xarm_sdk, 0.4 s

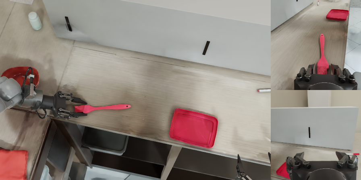R 416 -333 203, 93 26 -26, 27 -96 0, 89. L 521 233 9, 22 -79 -57, -96 -27 0, 47. Camera 121 -44 1170, 40 8 -91, 21 -98 0
right.set_servo_cartesian([416.2, -332.9, 203.1, -179.4, -74.7, 15.2])
right.set_gripper_position(850)
left.set_servo_cartesian([520.7, 232.6, 9.2, 179.9, -55.1, -74.5])
left.set_gripper_position(448)

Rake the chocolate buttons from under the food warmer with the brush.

left.set_servo_cartesian([521.9, 231.7, 7.3, 180.1, -55.0, -74.7])
left.set_gripper_position(0)
